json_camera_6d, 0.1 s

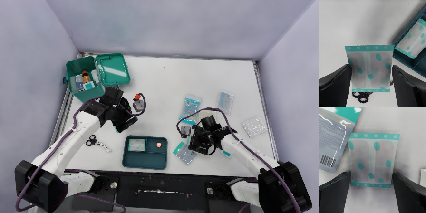R 201 188 842, -36 30 89, 26 -88 40, 62. L -167 69 772, 32 16 93, 51 80 -31, 61. Camera 866, 0 -39 -92
{"right": {"position": [0.201, 0.188, 0.842], "rotation": [-0.899, -0.367, -0.238, 0.256, -0.882, 0.396], "gripper": 0.062}, "left": {"position": [-0.167, 0.069, 0.772], "rotation": [0.798, -0.576, -0.178, 0.508, 0.802, -0.315], "gripper": 0.061}}

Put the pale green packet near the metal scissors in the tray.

{"right": {"position": [0.203, 0.189, 0.844], "rotation": [-0.902, -0.360, -0.239, 0.250, -0.885, 0.392], "gripper": 0.057}, "left": {"position": [-0.136, 0.114, 0.745], "rotation": [0.921, -0.260, -0.289, 0.132, 0.909, -0.396], "gripper": 0.050}}
